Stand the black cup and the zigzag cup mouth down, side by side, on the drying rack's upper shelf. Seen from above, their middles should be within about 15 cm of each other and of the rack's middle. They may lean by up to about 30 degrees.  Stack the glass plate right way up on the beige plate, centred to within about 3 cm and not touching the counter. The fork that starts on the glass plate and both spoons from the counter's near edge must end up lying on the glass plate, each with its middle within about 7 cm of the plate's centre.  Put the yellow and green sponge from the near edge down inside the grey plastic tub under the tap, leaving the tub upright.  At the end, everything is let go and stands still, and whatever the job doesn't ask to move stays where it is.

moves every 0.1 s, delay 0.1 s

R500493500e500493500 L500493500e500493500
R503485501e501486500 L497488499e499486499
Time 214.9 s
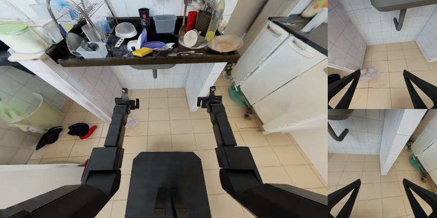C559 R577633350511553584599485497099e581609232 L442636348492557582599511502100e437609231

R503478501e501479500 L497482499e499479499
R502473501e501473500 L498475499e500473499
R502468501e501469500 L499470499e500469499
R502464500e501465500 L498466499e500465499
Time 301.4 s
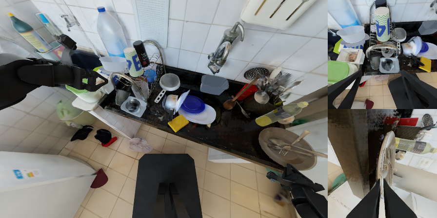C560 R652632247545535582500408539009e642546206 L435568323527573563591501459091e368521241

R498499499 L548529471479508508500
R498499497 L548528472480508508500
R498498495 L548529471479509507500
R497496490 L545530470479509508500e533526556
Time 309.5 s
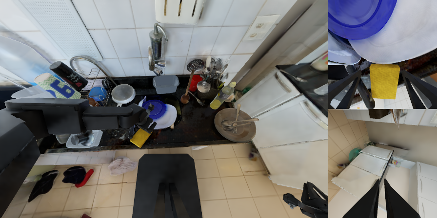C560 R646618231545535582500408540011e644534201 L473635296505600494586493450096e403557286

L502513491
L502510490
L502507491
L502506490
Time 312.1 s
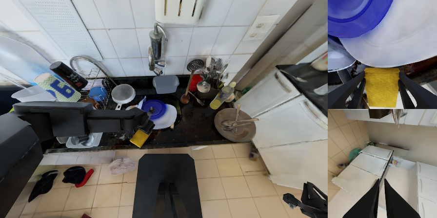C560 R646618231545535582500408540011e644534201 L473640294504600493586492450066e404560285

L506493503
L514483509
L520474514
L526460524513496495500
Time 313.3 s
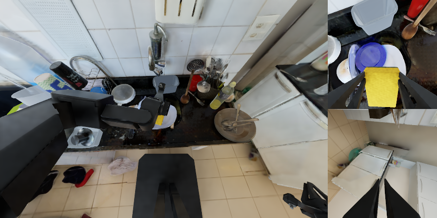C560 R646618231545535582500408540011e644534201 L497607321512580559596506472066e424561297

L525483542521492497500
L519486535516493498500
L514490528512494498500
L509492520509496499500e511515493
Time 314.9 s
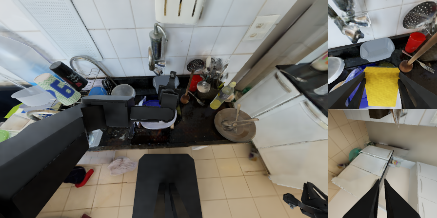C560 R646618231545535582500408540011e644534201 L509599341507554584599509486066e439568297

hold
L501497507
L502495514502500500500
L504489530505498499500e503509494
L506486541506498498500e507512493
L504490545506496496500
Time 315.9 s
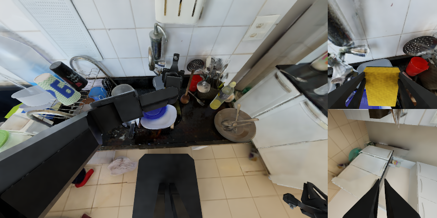C560 R646618231545535582500408540011e644534201 L515589368508538592599506489066e445571297

L505503532510496508500
L506508527512496512500
L506509524513496514500
L505514519513496515500
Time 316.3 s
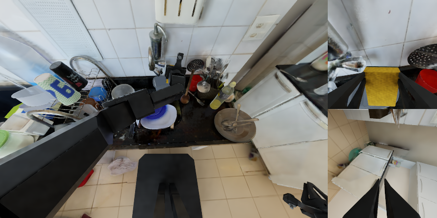C560 R646618231545535582500408540011e644534201 L518591379501523597599516496066e456572297

L501516516513496516500
L497523512503496510500
L493526510494496503500
L490523509489496498500
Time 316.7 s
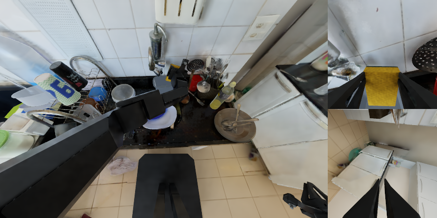C560 R646618231545535582500408540011e644534201 L520596385495510599595531502066e466572297

L490520509487496495500
L490518507487497494500
L490514508487497494500
L487511510488496494500
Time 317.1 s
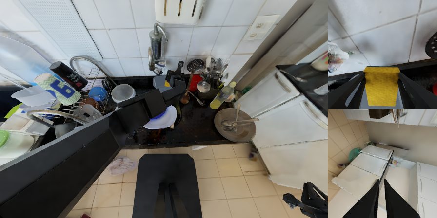C560 R646618231545535582500408540011e644534201 L517608386492531595597525500066e467571297

L484510512488496494500
L486511510489496494500
L485510510490496495500
L487508509491497496500
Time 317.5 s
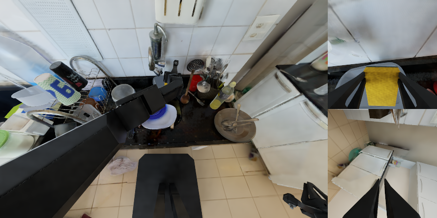C560 R646618231545535582500408540011e644534201 L512615389491549587599516501066e467570298

L490503508494498497500
L494499506497499498500
L496498505498499499500
L497496505
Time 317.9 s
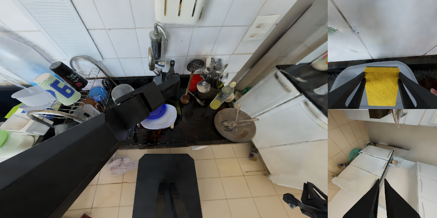C560 R646618231545535582500408540011e644534201 L509619390491557581599512502066e466568299

L498493505
L500493504
L500493504
L500493504
L500493504
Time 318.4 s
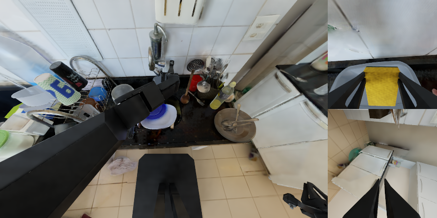C560 R646618231545535582500408540011e644534201 L509619390491558581599512503066e466568299

L500495503
L500497502
hold
hold
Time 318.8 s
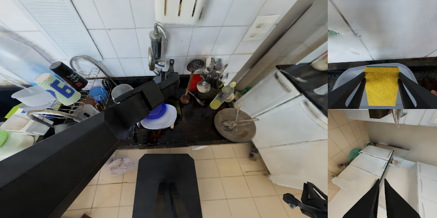C560 R646618231545535582500408540011e644534201 L509618391491558581599512503066e466567300

hold
hold
L501499500500500500522
L501499500500500500522
L501499500500500500513
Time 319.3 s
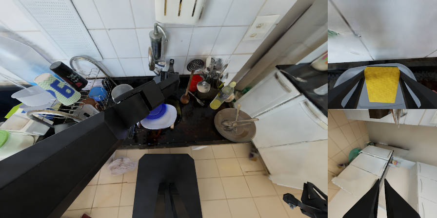C560 R646618231545535582500408540011e644534201 L509618391491558581599512503080e466567300

L500500499
hold
hold
hold
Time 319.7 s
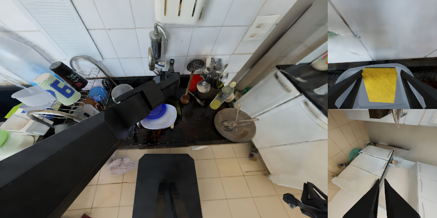C560 R646618231545535582500408540011e644534201 L509618391491558581599512503087e467567300

L500500497502499498500
L501499494504498497500
L505501484508496493500
L506506474511494491500
L505511462507497492500
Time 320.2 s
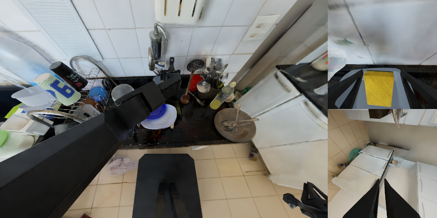C560 R646618231545535582500408540011e644534201 L510613390490548587599505509087e466570298

L503504459504501495500
L500489460503504498500
L493487458501505501500
L497488452500508502500
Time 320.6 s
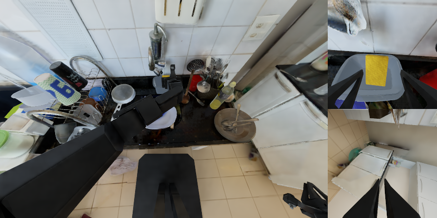C560 R646618231545535582500408540011e644534201 L512611376492544589599498510087e460580290

L500490446499509501500
L499492444498510500500
L497494444496510500500
L496497451497508500500
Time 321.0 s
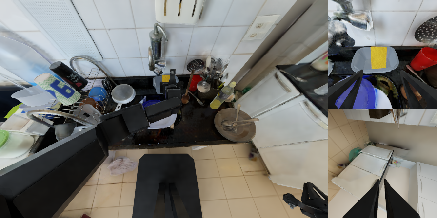C560 R646618231545535582500408540011e644534201 L511606357500546589600500501087e448582288

L498498459497507500500e480506488
L497501470497505500500e486508487
L495508477497503500500
L493509487
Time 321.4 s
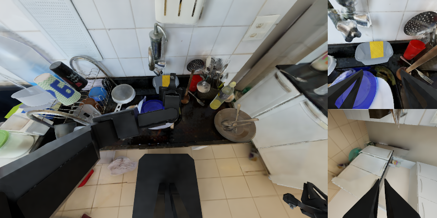C560 R646618231545535582500408540011e644534201 L512602344507548587600499493087e442583286

L494507493
L494508494
L494508494
L494508494
L494508494
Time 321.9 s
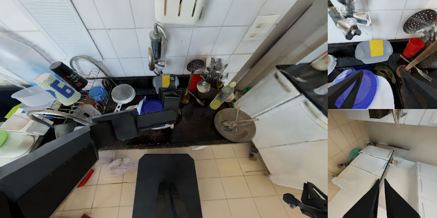C560 R646618231545535582500408540011e644534201 L512603343508548587600499492087e441583286

L494506496
L496502498
hold
hold
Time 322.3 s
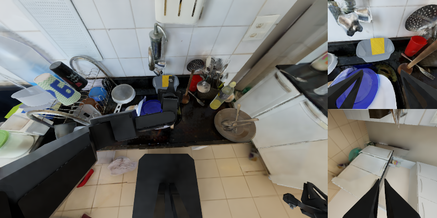C560 R646618231545535582500408540011e644534201 L510604342507549587600500492087e440584285

hold
hold
hold
hold
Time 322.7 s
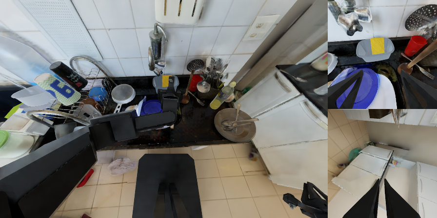C560 R646618231545535582500408540011e644534201 L510605342507549587600500492087e440584285

hold
hold
hold
hold
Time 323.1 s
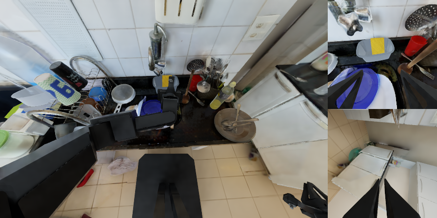C560 R646618231545535582500408540011e644534201 L510605342507549587600500492087e440584285

hold
hold
hold
hold
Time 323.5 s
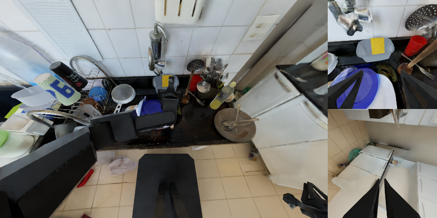C560 R646618231545535582500408540011e644534201 L510605342507549587600500492087e440584285

done
